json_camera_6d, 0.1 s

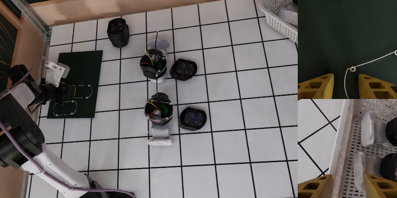R 469 -195 785, -14 -13 98, 54 -84 -4, 35. L -290 -42 1031, 41 -19 89, 88 33 -33, 25. Camera 877, -20 -37 -91
{"right": {"position": [0.469, -0.195, 0.785], "rotation": [-0.829, -0.526, -0.192, 0.541, -0.840, -0.036], "gripper": 0.035}, "left": {"position": [-0.290, -0.042, 1.031], "rotation": [0.235, -0.923, -0.305, 0.882, 0.334, -0.333], "gripper": 0.025}}

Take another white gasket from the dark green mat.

{"right": {"position": [0.484, -0.215, 0.778], "rotation": [-0.846, -0.507, -0.166, 0.520, -0.853, -0.050], "gripper": 0.032}, "left": {"position": [-0.287, -0.038, 1.032], "rotation": [0.237, -0.926, -0.292, 0.879, 0.333, -0.342], "gripper": 0.025}}
